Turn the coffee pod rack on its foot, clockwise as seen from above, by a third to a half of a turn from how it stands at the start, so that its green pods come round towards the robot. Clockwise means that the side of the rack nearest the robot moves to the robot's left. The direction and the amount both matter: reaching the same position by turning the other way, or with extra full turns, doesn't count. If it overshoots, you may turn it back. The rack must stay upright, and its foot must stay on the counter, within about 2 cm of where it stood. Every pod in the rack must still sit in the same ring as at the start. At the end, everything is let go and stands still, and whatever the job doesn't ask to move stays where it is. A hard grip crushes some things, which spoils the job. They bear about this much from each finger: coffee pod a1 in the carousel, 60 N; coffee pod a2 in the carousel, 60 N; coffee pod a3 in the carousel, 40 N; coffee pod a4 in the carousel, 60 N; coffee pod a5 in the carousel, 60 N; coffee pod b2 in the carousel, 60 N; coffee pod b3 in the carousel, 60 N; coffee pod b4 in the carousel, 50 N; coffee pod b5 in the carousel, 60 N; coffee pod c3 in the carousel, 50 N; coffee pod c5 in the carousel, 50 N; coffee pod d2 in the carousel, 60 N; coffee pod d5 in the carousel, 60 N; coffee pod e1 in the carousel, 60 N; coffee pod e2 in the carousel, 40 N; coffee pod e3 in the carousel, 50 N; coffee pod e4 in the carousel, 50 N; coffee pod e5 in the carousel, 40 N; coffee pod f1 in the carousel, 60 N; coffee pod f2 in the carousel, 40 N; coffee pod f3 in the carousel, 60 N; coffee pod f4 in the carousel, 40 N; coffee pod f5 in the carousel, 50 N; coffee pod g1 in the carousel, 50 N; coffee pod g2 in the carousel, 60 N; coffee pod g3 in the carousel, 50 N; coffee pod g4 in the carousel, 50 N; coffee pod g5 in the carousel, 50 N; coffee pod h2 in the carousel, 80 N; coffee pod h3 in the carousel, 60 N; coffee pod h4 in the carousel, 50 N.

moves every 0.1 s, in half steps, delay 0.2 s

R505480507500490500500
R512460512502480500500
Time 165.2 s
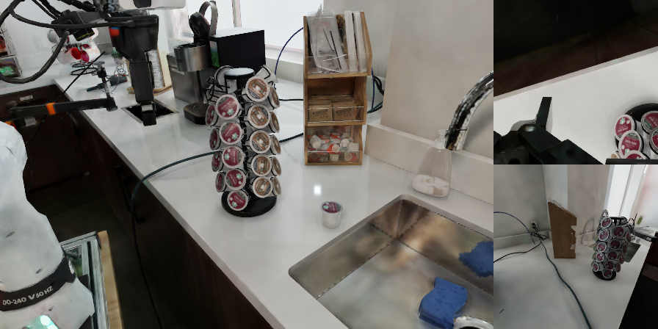C529 R452551387496600493473506596087e349488337

R539432542504458499500
R565412566504442501500
R590410591505432503500
R610418604503426506500
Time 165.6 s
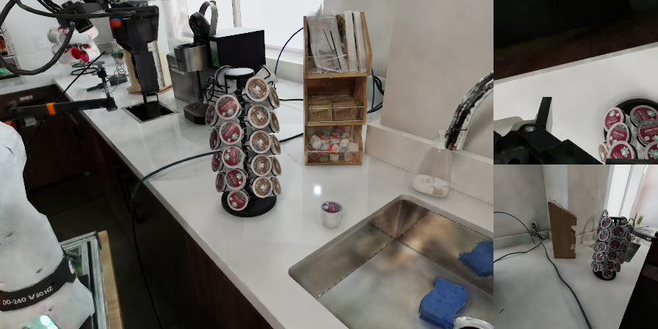C529 R454546391499600494462505592087e351487336

R623436612501424506500
R630448617501424504500
R628462615501428504500
R623472610500432502500
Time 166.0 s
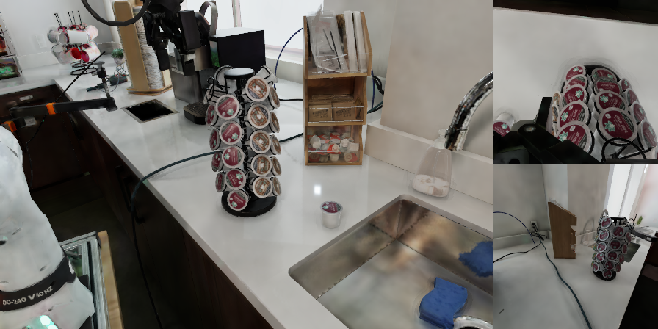C529 R466535405500600498432502573087e367478339

R608482594500440500500
R596490582500448500500
R572494559500460500500
R555496542500470498500
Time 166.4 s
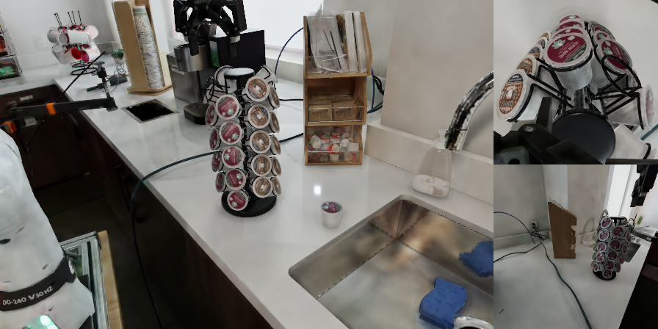C529 R483533422499600499411499545087e386471349

R538494524500482498500
R524490512499488496500
R517488505501494496500
R514486502501496496500
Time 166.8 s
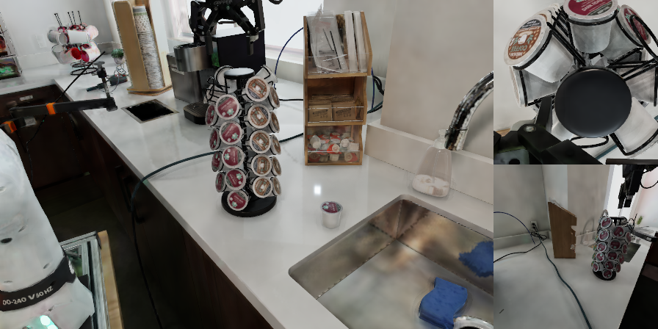C529 R488534426498600499407498535087e393470354

R512488500
R512488500
R510492500
R508494501
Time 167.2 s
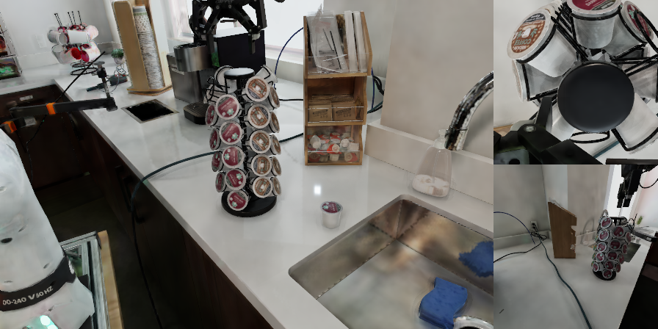C529 R489533427498600499406499534087e394470354

R504498501
hold
hold
hold
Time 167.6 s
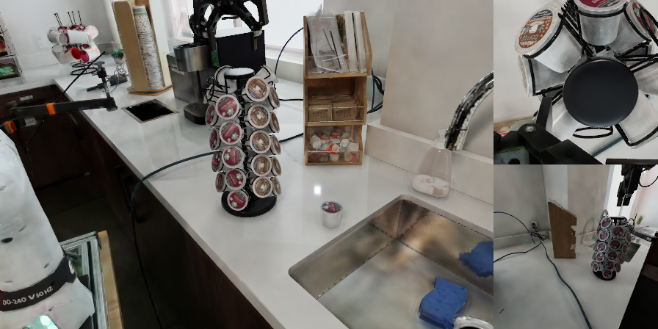C529 R490532427500600500406500533087e394470354

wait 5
R502512502500498500500
R505526505
R508546509500496500500
R506562509498494500500
R501566506
R498562500
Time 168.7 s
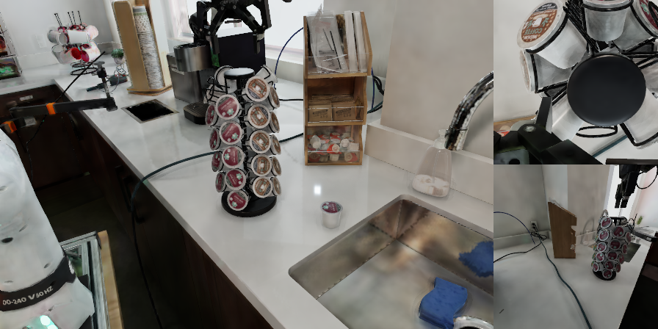C529 R491536428500600500405500532087e396470355

R495546497
R493532495
R491518495
R491510493
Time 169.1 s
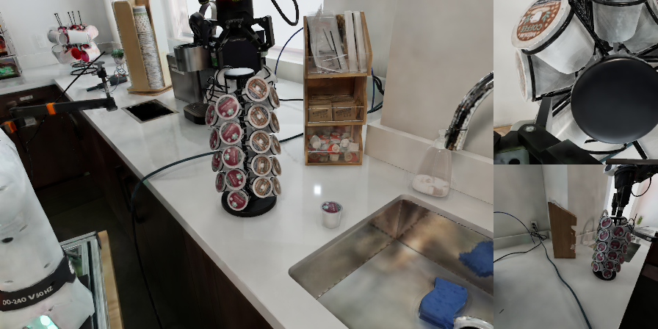C529 R492544429499600498405500531087e397470357

R491508493
R491506493
R491506493
R491506493
R491504493
R491502495
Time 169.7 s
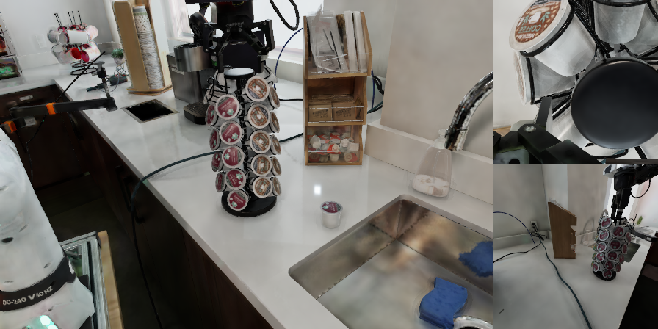C529 R492545429499600499405500531087e397470357

R493498495
R495498497
hold
hold
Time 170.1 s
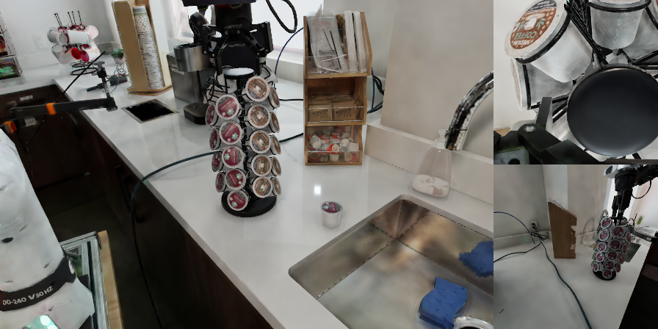C529 R491545429500600499405500531087e396470356

hold
hold
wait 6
R502502502500500502460
R502502502500500502460
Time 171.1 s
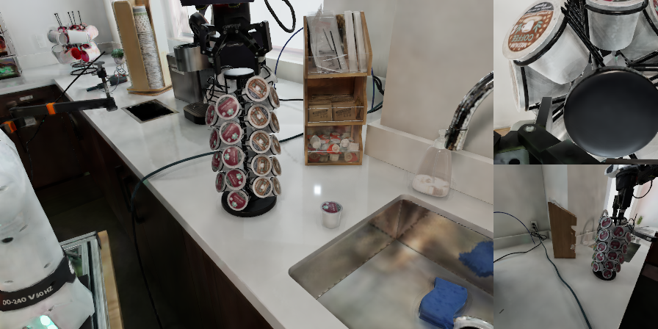C529 R491545428500600499405500530087e396470355

R502502502500500502460
R502502502500500500460
R502502502500510502460
R500502502500520502460
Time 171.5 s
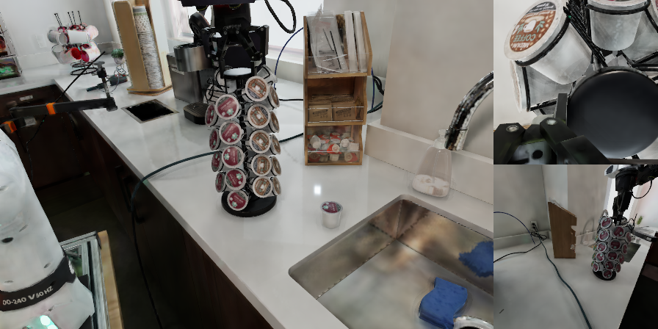C529 R491545428500600499405500530067e396470356

R500504502500544502460
R500504502500566502490
R500504502500588500490
R500504502500602500490
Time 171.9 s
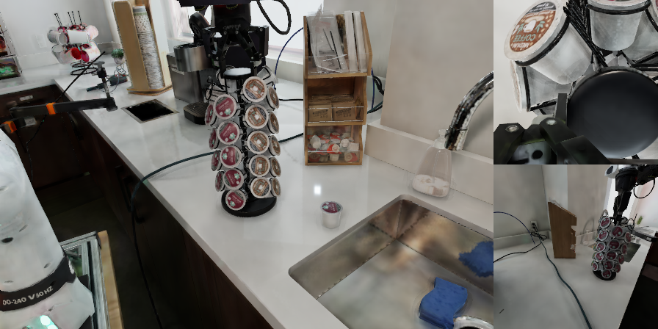C529 R491545428500600499408500540067e396470356

R500504502500610500490
R500504502500614500490
R500504502500616500490
R500504502500618502490
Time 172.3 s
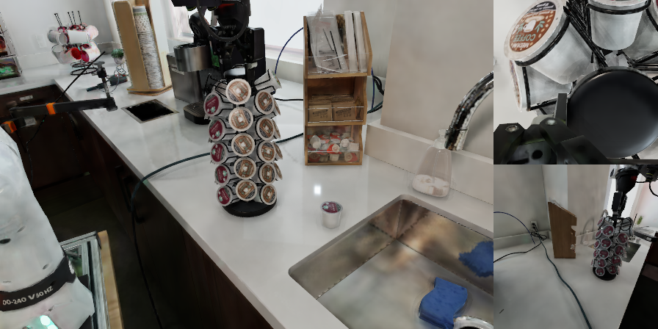C529 R491545429500600499443500582067e395470357

R500504500502618502490
R498504500502618502490
R498504500502618502490
R498504500502618502490
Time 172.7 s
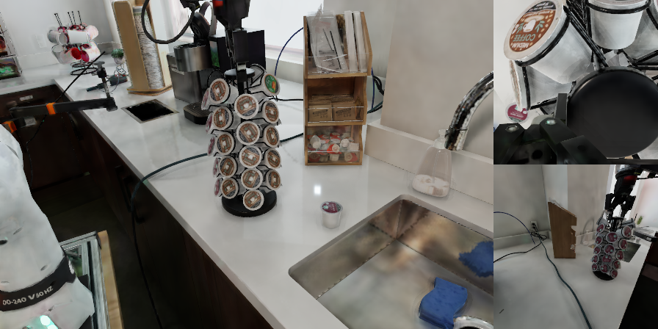C529 R491545429500600499496501600067e395470358

R496504501503620504490
R496504501505620503490
R494504501505620503490
R494506503505618503490
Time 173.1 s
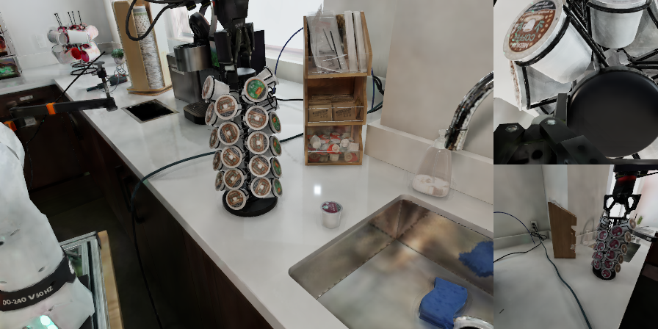C529 R492545429501600499545500590068e394470359

R493506505505612503490
R493504505505604503490
R493504505505582503490
R493504505505564503490
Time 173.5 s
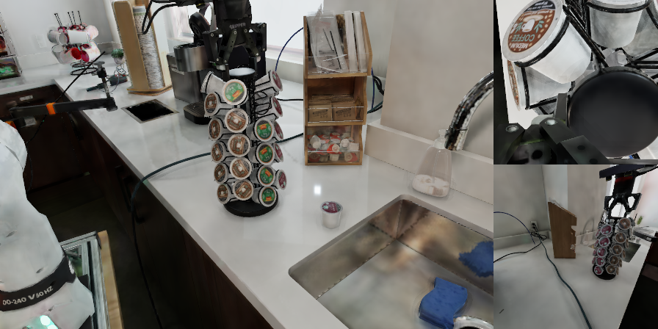C529 R492545429502600499588499547068e394471360

R493504505505540503490
R492504503503526504490
R492504503503516504490
R492504503503512504490
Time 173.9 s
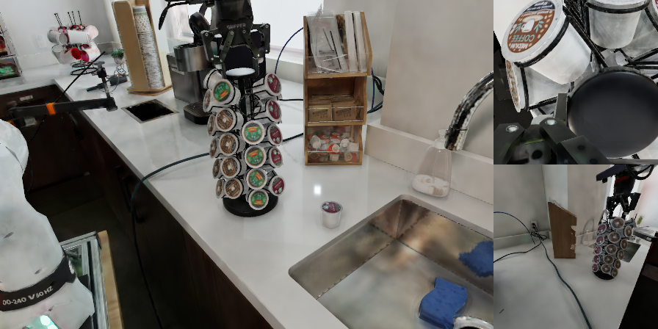C529 R492545429502600500596499526068e393471360

R492504503503510504490
R492504503503508504490
R492504503503506504490
R492504503
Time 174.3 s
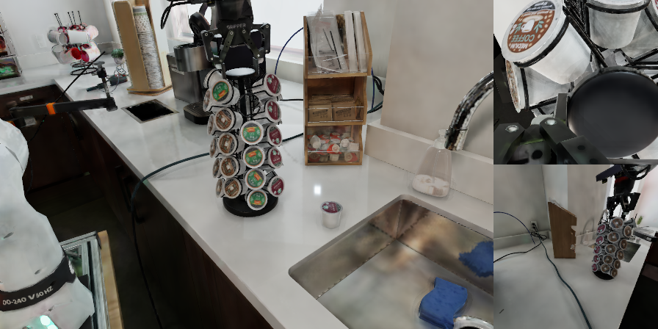C529 R492545429501600500597499524068e393471360

R492504503
R492504501
R494504501
R494504499
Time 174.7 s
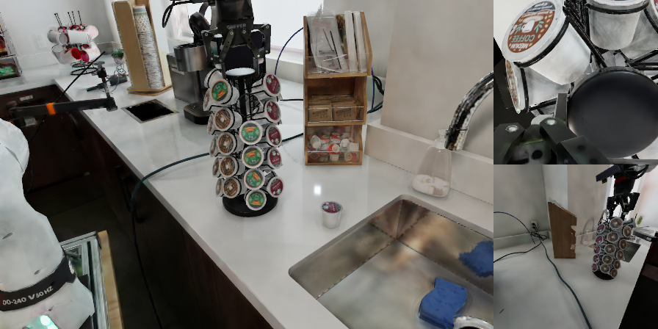C529 R492545430501600501598499521068e393471360

R494504499
R494504499
R494504499
R494504499
R494504499
R494504499
R494504499
R494504499
R494502499
R494502499
R496500499498500502514
R496500499
R496500499498500502505
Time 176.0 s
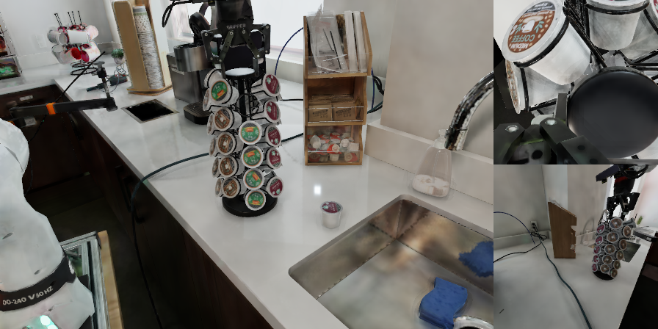C529 R492545430501600501598499521068e393471360

R500496498
R508486499
R508484499501500496507
R508476499501500496515
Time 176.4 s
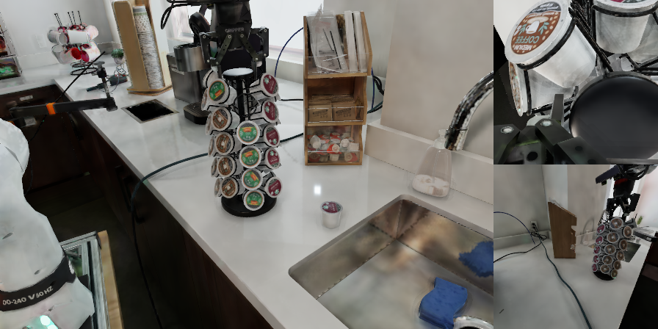C529 R491547430498600501598501521072e394471361

R508468499501500496513
R506442497500500498506
R505422495
R505404495
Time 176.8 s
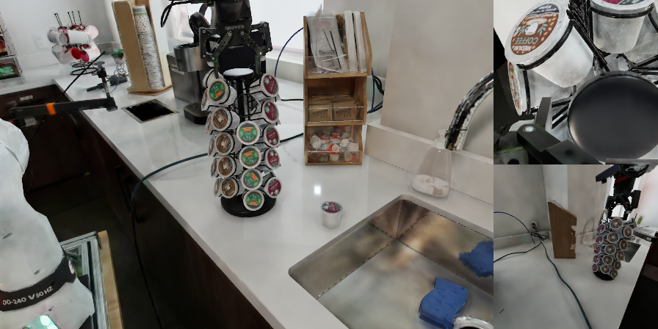C529 R491544430499600501598501522087e393471360

R510396496
R510414496
R512434496
R512462496
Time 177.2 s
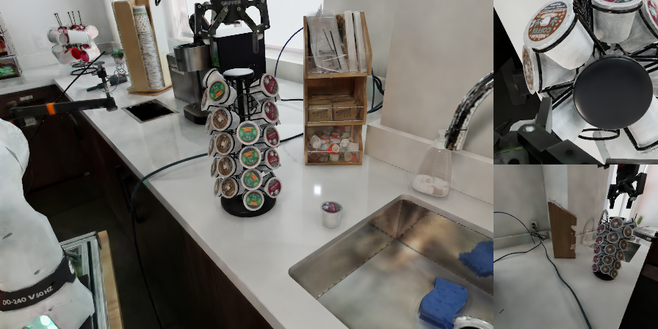C529 R490533430499600501598501522087e393471360

R514480496
R514492496
R514496496
R514496496
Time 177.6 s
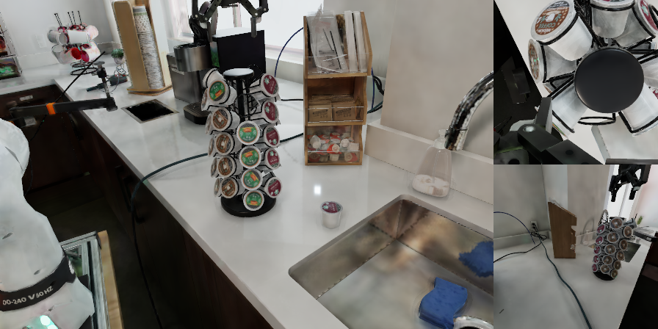C529 R490527430499600501598500522087e393471360

R514494496
R512494496
R510496496
R508498497
hold
